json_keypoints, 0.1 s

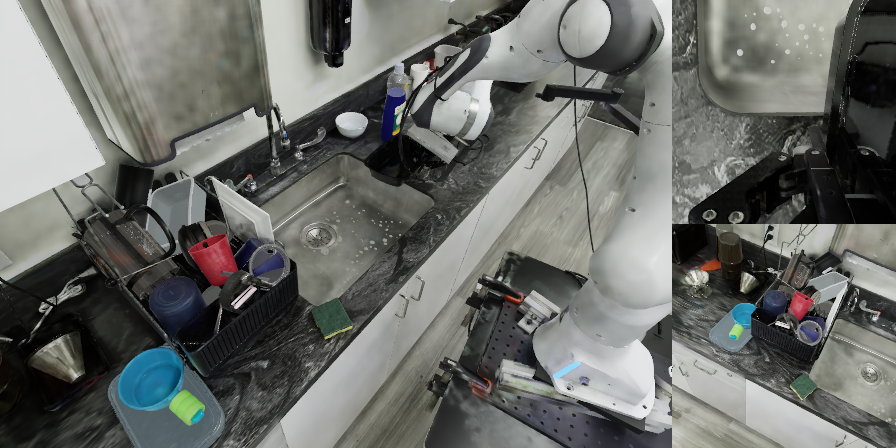R 499 -349 81, 29 -2 -96, 95 -8 29, 10. Camera 219 557 784, 37 -59 -72, -84 -54 0
{"arm": {"points": [464.8, -346.9, 196.3, 484.7, -347.7, 77.0, 513.7, -350.3, 85.8]}}

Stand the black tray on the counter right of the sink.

{"arm": {"points": [439.1, -421.5, 207.8, 463.6, -428.6, 90.1, 482.1, -434.2, 96.0]}}
